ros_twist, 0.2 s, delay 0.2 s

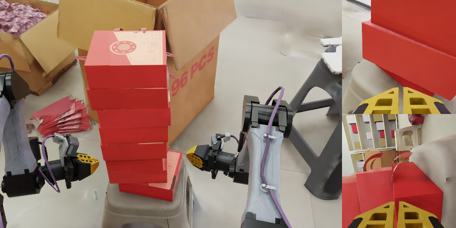R 429 -99 -141, 22 97 -10, -9 -8 -99, 0. L 337 170 -116, 50 -85 -16, -82 -53 23, 0. Camera -218 -122 618, 73 9 -68, 13 -99 1

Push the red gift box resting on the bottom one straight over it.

right_twist: {linear: {x: -0.032, y: 0.024, z: -0.016}, angular: {x: -0.06, y: 0.01, z: 0.01}}
right_gripper: {position: 0.000}
left_twist: {linear: {x: 0.090, y: -0.029, z: 0.007}, angular: {x: -0.27, y: 0.49, z: -0.02}}
left_gripper: {position: 0.000}
